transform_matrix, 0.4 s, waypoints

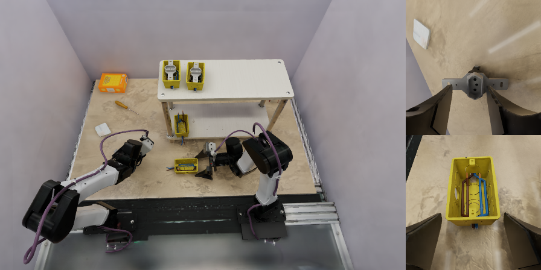R 221 -54 37, 3 98 -21, 100 -4 -4, 85. L 280 270 59, 72 19 -67, -44 -63 -65, 46. Camera -166 -26 983, 50 -6 -87, -7 -100 3
right matrix: 0.043 0.999 0.027 0.221 0.213 -0.036 0.976 -0.054 0.976 -0.036 -0.214 0.037; gripper: 0.085
left matrix: 0.544 -0.435 0.717 0.280 -0.755 -0.628 0.192 0.270 0.366 -0.645 -0.670 0.059; gripper: 0.046

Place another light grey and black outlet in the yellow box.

right matrix: 0.021 0.999 0.024 0.224 0.186 -0.028 0.982 -0.039 0.982 -0.016 -0.187 0.033; gripper: 0.086
left matrix: 0.532 -0.445 0.720 0.281 -0.756 -0.633 0.167 0.269 0.382 -0.633 -0.674 0.050; gripper: 0.045
